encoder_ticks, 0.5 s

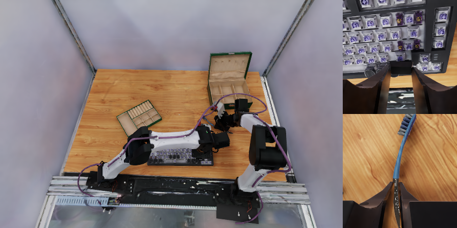R joints 2 101 55 -21 -40 -52, 349 -207 27, 28 65 -70, 89 -44 -6, 8. L joints -72 131 116 -69 -17 -72, 162 -124 57, 28 1 -96, 2 -100 0, 30. Camera -146 -47 954, 50 9 -86, 13 -99 -3
2067,3196,2675,1811,1591,1456,8,1232,3544,3366,1264,1860,1234,30

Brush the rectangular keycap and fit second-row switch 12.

2067,3196,2675,1811,1591,1456,0,1231,3540,3360,1269,1866,1234,0
